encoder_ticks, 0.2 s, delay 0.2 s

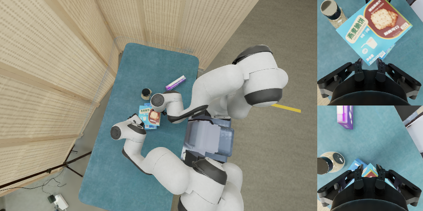R joints 4 6 13 -143 -5 146 103, 440 -121 117, -3 -4 -100, -80 61 1, 44. L joints -6 29 -12 -108 -14 131 75, 570 20 118, -16 -24 -96, -80 60 -2, 44. Camera 411 38 1092, 5 -18 -98, -98 -22 0
2093,2111,2191,419,1993,3711,3218,44,1976,2373,1913,816,1892,3535,2896,44

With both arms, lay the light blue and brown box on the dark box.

2093,2188,2182,430,1981,3801,3213,48,1959,2424,1912,827,1897,3564,2878,48
